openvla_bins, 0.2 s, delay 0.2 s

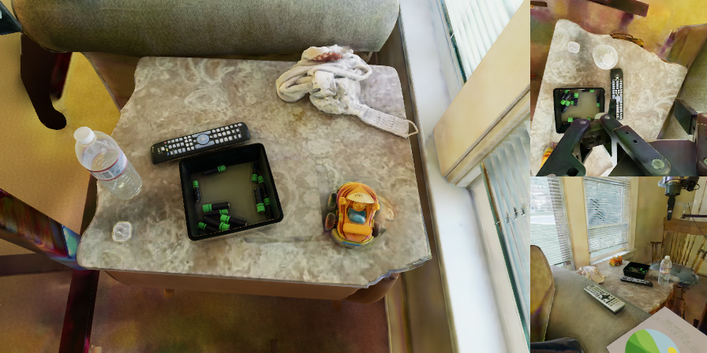R -259 -177 336, -7 30 95, -29 -92 26, 67. Camera 623, -1 -46 -89

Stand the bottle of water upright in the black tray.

125 147 160 119 132 126 174
